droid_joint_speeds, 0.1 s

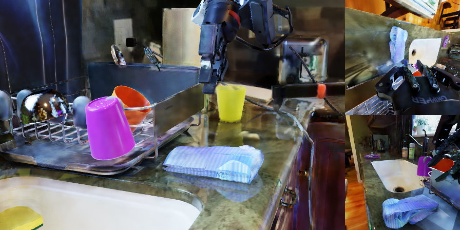R joints -23 22 -31 -106 31 88 -68, 383 -303 151, -2 64 -77, -2 77 64, 35. Camera 123 476 286, 38 -90 -23, -92 -39 0

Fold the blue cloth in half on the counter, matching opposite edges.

done
